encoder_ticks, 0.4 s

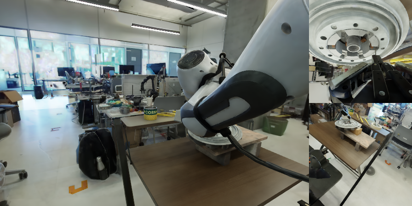R joints 74 85 -67 -99 39 150 67, 717 87 167, 46 -60 -66, 81 59 3, 3. Camera 243 530 358, 89 -40 -20, -40 -91 2
2892,3010,1286,917,2489,3758,2811,3

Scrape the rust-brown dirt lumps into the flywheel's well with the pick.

2880,3003,1299,920,2456,3776,2837,0
